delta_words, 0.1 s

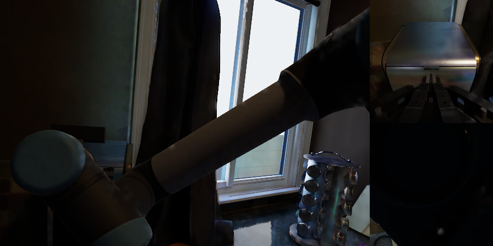R -209 190 532, -19 37 91, 98 0 21, 1. Camera 510, 1 9 100, 100 -9 0

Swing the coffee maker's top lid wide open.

R up 3 away 2 tipaway 0 close 1
